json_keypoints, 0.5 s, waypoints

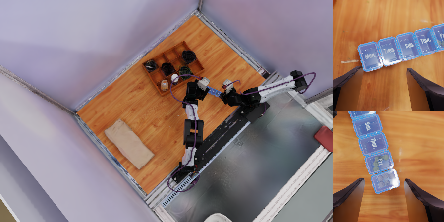R 173 -200 66, 79 -1 -61, 7 -99 10, 50. L 285 -126 57, 5 -88 -48, -99 -11 10, 50. Camera 90 399 1467, 17 -17 -97, -68 -73 1
{"right": {"points": [77.7, -199.0, 139.0, 170.5, -164.9, 62.4, 175.2, -234.5, 69.2]}, "left": {"points": [279.6, -20.7, 114.3, 250.9, -129.8, 60.3, 320.0, -122.2, 53.5]}}

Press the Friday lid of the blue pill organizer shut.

{"right": {"points": [82.7, -188.9, 169.2, 182.7, -151.6, 104.3, 185.4, -221.1, 105.8]}, "left": {"points": [288.0, -29.5, 146.2, 263.6, -143.9, 102.3, 333.2, -137.3, 101.9]}}
